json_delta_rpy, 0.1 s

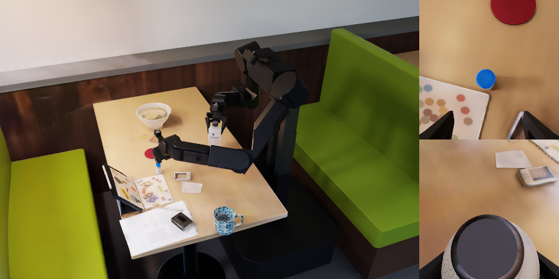R 232 -74 133, 40 71 -58, 86 -50 -2, 63. L 528 25 116, 14 -55 -83, -97 -25 1, 61. Camera 834 1478 1225, -29 -77 -56, -94 35 0

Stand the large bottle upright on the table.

{"right": {"position": {"x": -0.1, "y": -0.6, "z": 7.4}, "rotation": {"roll": -0.2, "pitch": 0.3, "yaw": -0.1}, "grip": 0.23}, "left": {"position": {"x": -0.5, "y": -0.8, "z": 0.2}}}
